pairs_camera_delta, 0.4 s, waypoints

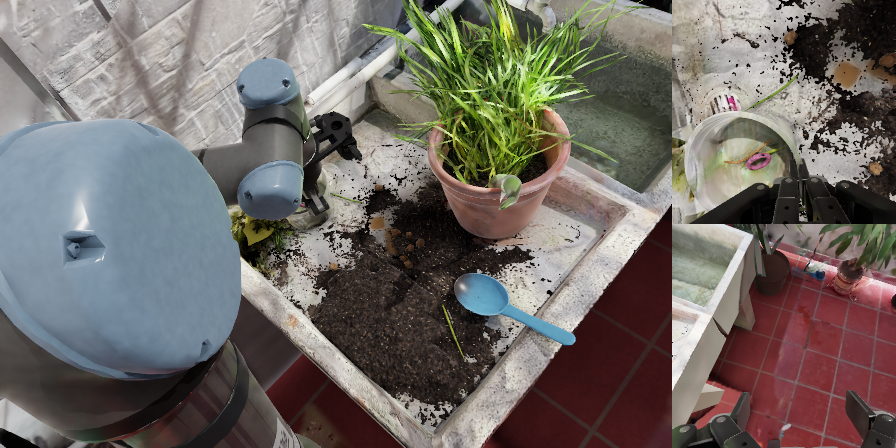R 523 60 241, 42 14 90, 87 24 -44, 88. L -42 -31 900, 14 47 87, 50 73 -47, 5. Camera 753, -22 -58 -79

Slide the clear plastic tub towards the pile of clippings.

L: position x=-24 y=-18 z=+20 rotation rx=+0.0 ry=+0.1 rz=-0.1 grip=-5
